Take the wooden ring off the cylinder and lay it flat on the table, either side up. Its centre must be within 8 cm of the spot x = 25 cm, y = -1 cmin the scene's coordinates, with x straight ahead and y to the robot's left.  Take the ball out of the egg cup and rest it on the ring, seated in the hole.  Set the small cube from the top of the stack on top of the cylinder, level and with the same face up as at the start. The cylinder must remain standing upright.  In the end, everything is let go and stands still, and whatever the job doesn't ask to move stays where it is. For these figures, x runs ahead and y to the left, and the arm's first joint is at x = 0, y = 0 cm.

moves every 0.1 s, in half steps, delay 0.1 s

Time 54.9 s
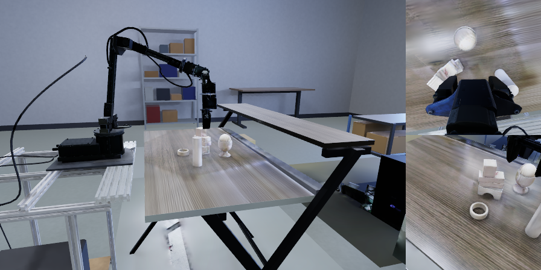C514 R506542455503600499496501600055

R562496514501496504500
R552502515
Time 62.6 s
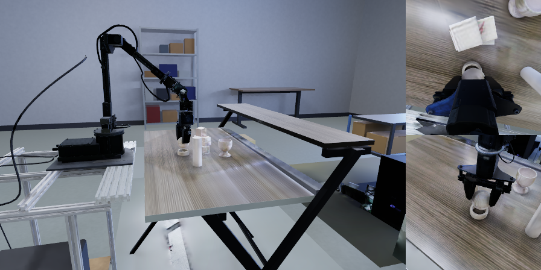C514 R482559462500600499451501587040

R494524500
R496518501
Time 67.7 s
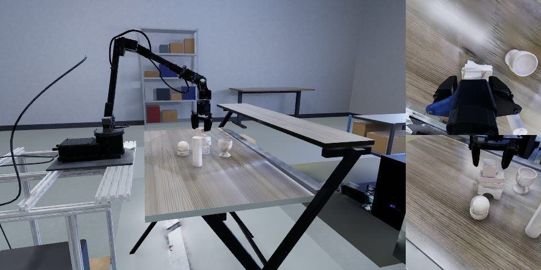C514 R498551472500600500429500570055

R499514499
R499510499
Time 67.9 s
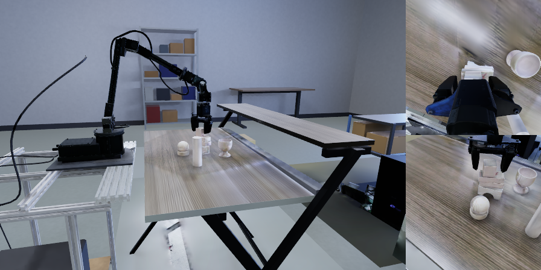C514 R498553472499600500429500570055

R500506500500498500460
R500502500500498500460
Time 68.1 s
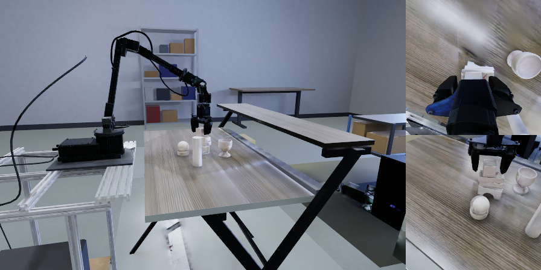C514 R498553472500600500428500570041

R500500500499500499460
R500500500500500500474
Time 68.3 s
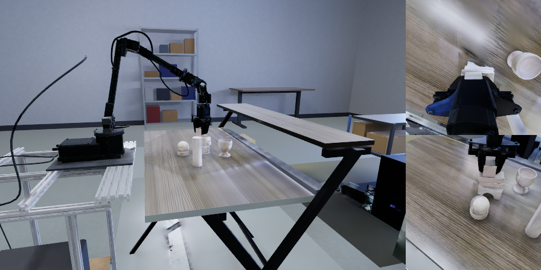C514 R498553472500600500428500570027

R500500500500500500474
R497500500499500501474
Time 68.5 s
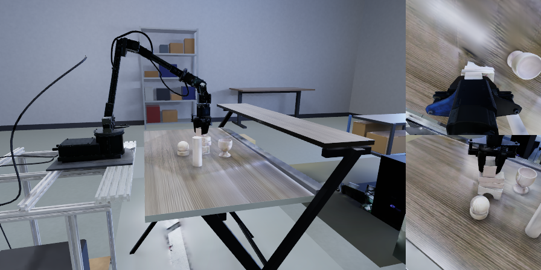C514 R498553472500600500428500570027

R500490500499500499490
R500480500
R500472500
R501468501
R501474501
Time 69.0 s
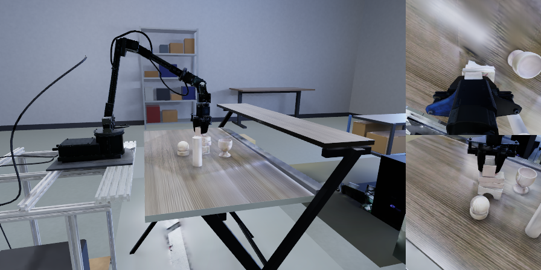C514 R498551472499600500428499569027

R503484500
R503492500
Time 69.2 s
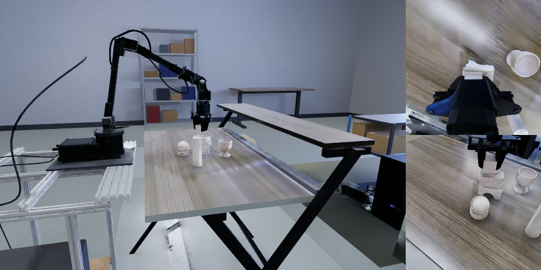C514 R498550473500600500428500569027

R503492500
R500492500
R500490500
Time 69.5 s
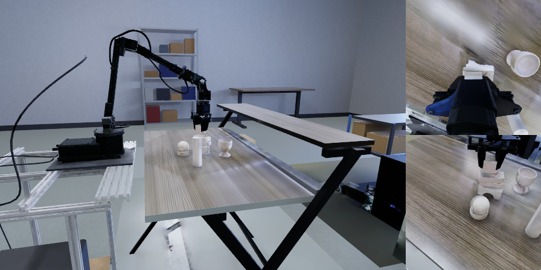C514 R498550473499600500428500569027

R501494499
hold
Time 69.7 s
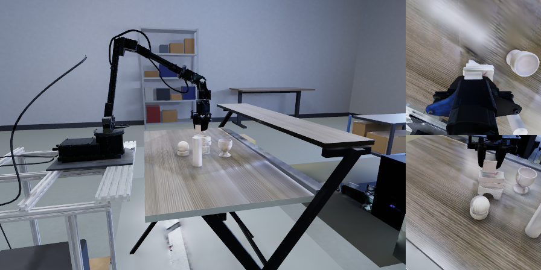C514 R498550473500600500428500569028

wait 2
R499494484
R499490469500502500490
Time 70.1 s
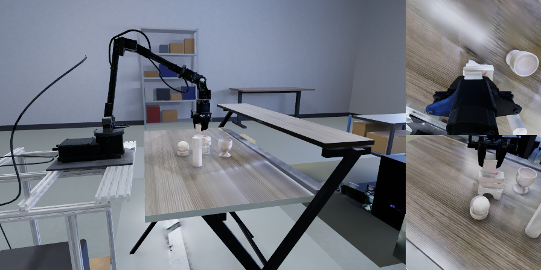C514 R498549473500600500428500569028

R498486450500506500490
R496486436500510500490
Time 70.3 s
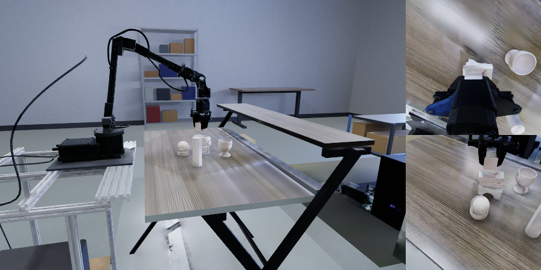C514 R498547470501600500427500569028

R495484429500512500490
R492486426500512503490
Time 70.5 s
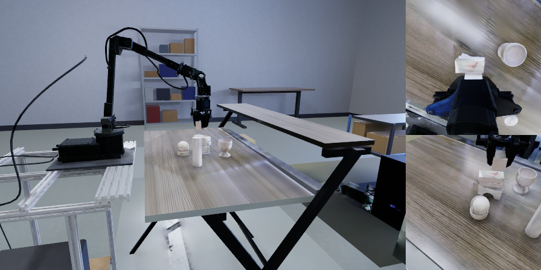C514 R498545464501600500429501571028

R492488426500514503490
R492488426500514500490
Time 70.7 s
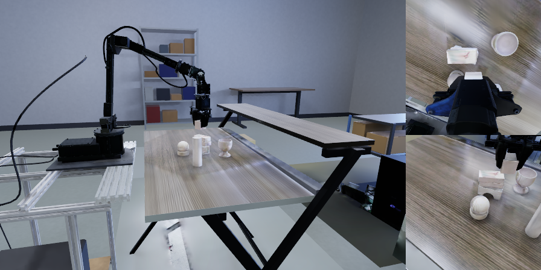C514 R498543458501600500432500573028

R492490426500514500490
R491490427500514503490
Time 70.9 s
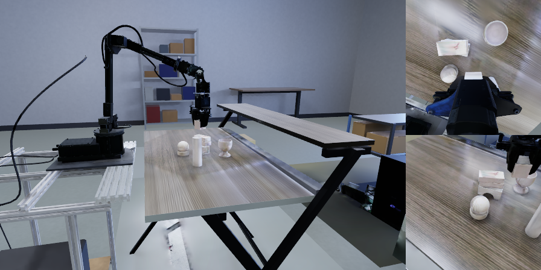C514 R497542451501600500434501575028

R493496453500510503490
R494500457500508500490
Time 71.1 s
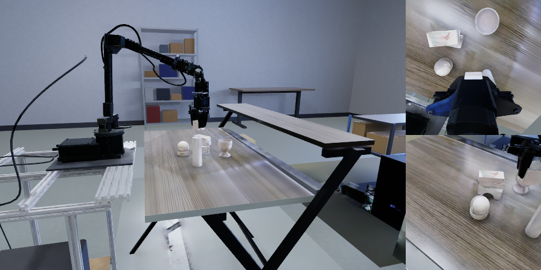C514 R496542446499600500437500578028

R497498455500506500490
R497496452500508500490
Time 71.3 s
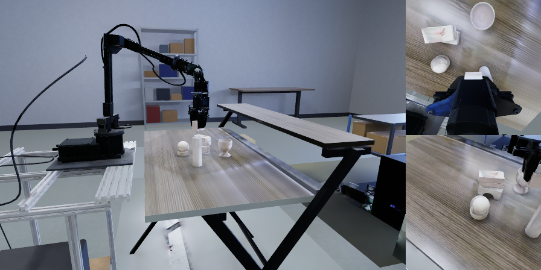C514 R496542443500600500438500578028

R496498469
R497508476
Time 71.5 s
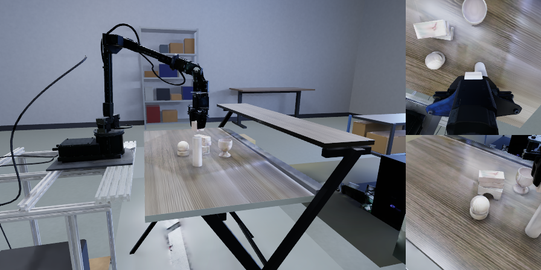C514 R496541440500600500439500580028

R497512476
R497514476499504501490
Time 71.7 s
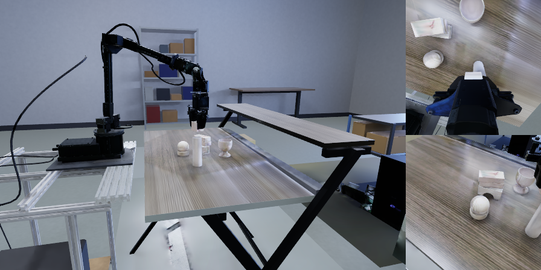C514 R496541438500600500439500579028

R497514476
R497512481
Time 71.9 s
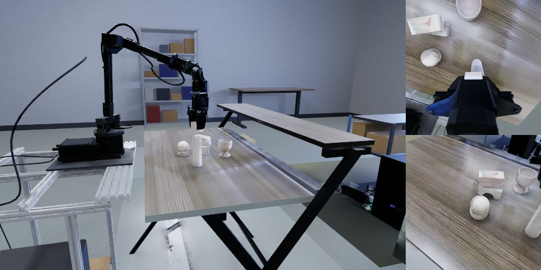C514 R495541437500600499440500580028

R496516487
R499520490
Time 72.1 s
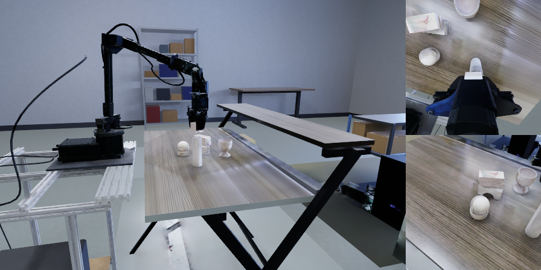C514 R495541436501600499440501580028

R499522493
R499520493
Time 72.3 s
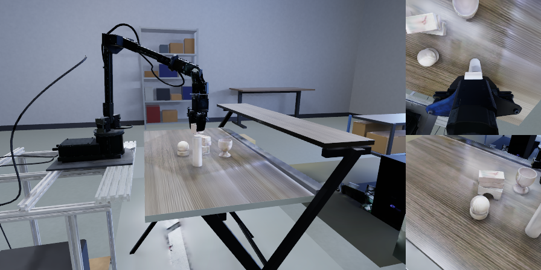C514 R496543436500600499440501580028

R498514491
R498508491
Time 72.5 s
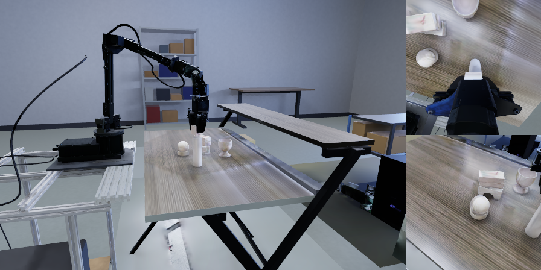C514 R496544436500600499440501580028

R497508494
R497508494
R496508493
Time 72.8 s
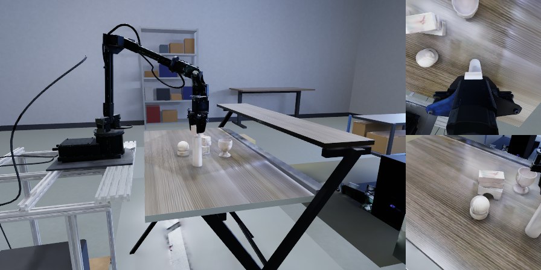C514 R495544436500600499440501580028

R497506494
R499504496
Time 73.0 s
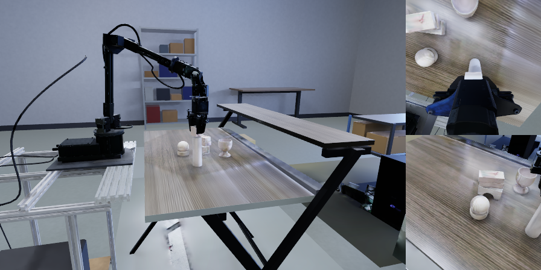C514 R495544436500600499440501580028

hold
hold
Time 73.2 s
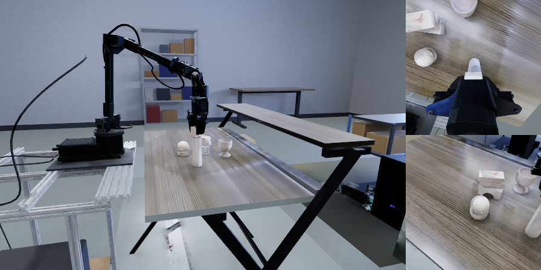C514 R495544435500600499440500580028

hold
R501504499
R503506497
R502504496500500500530
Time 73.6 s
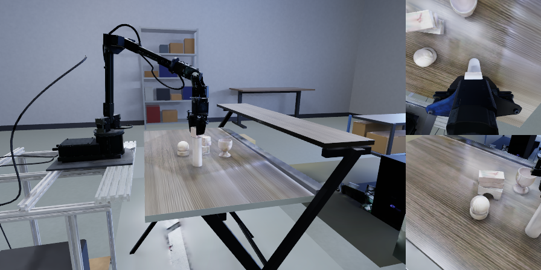C514 R495545435500600499440500580028

R501502499500500500530
R500498500500500500523
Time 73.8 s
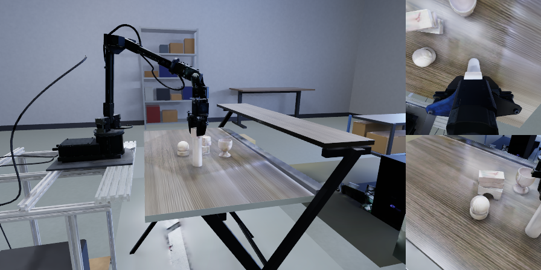C514 R495545435500600499440500580052

R501496501499500499505
R500486500
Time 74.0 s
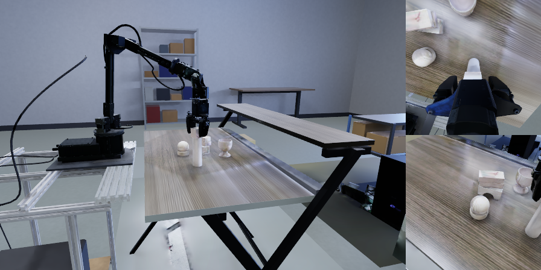C514 R495545435499600499440500580055

R500476500
R501460501
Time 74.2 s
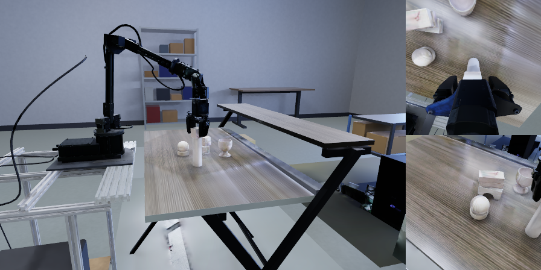C514 R495545435499600499440500580055

R501446501
R501438501
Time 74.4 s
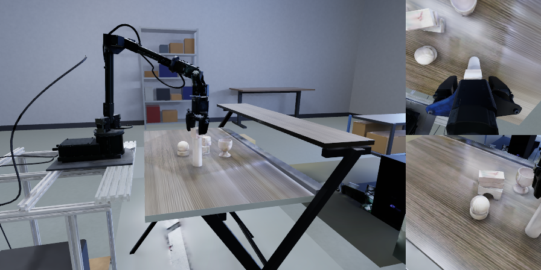C514 R495541435499600499440500580055

R501438501
R501460501
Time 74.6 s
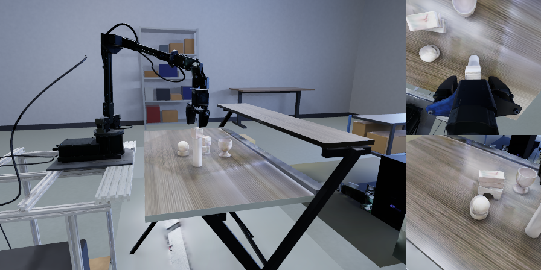C514 R495535435499600499440500580055

R501482501
R499492501
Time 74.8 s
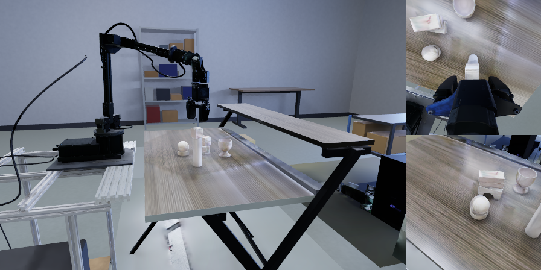C514 R496534435500600499440501580055

R499492501
R499492501
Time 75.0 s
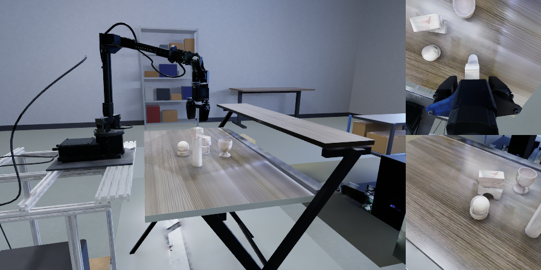C514 R495534435500600499440501580055

R501492501
R501496501
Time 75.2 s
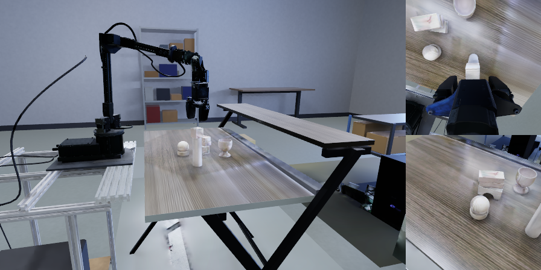C514 R495533435500600499440501580055

hold
hold
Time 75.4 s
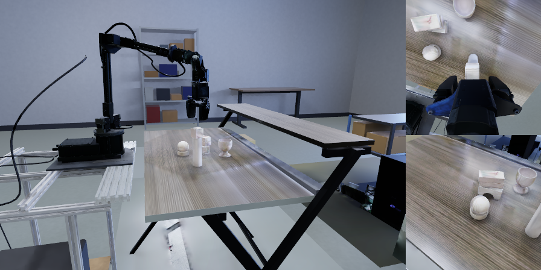C514 R495533435500600499440501580055

hold
hold
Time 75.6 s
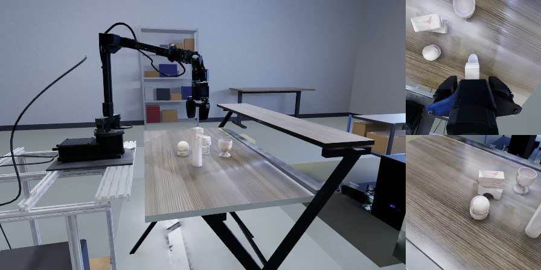C514 R495533435500600499440501580055

hold
hold
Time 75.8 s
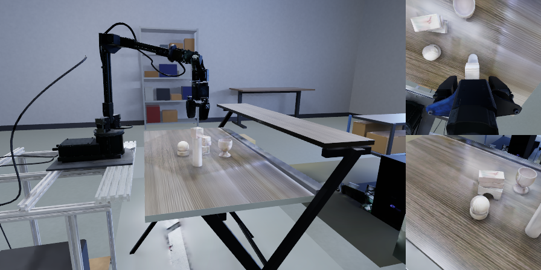C514 R495533435500600499440501580055

hold
hold
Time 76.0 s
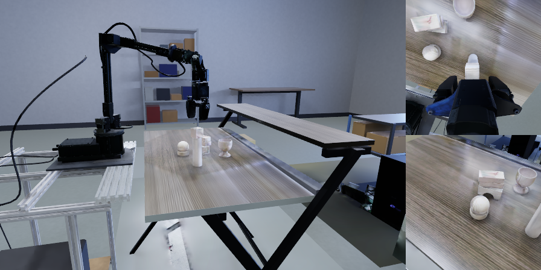C514 R495533435500600499440501580055

hold
hold
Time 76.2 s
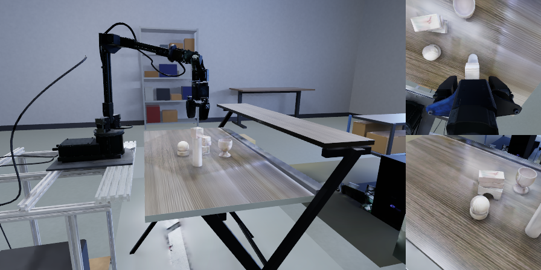C514 R495533435500600499440501580055

hold
hold
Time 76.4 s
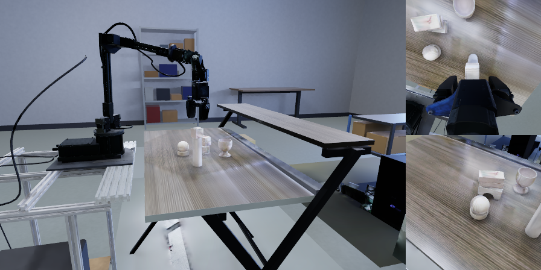C514 R495533435500600499440501580055

done
